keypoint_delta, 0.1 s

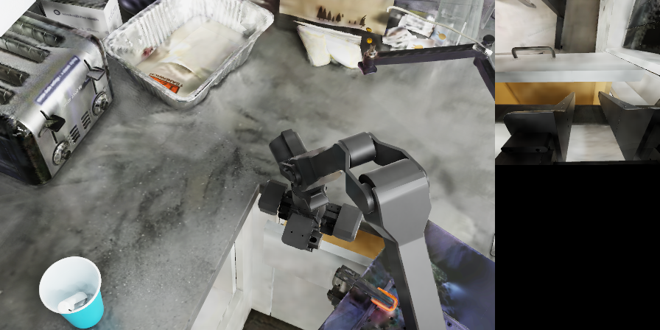R 124 1042 587, 12 98 16, -92 4 40, 37. Camera 1022, 0 82 57, 100 0 0

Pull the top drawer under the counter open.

R507510507500500498492499502
